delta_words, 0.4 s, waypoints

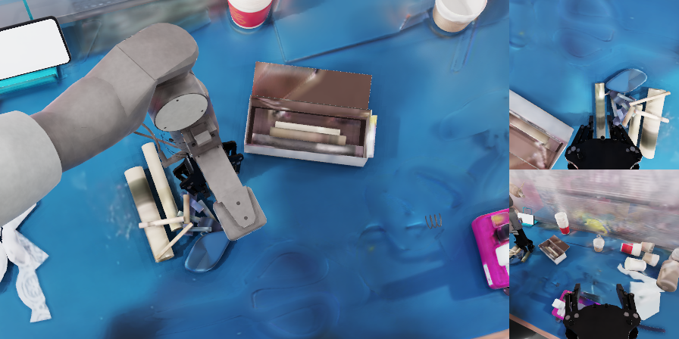R 447 711 185, -45 57 69, 84 1 54, 70. L -53 950 212, 11 97 -22, -88 0 -47, 26. Camera 973, 0 97 24, 100 0 0

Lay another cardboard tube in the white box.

L right 1 down 7 near 1 tipaway 0 open 1
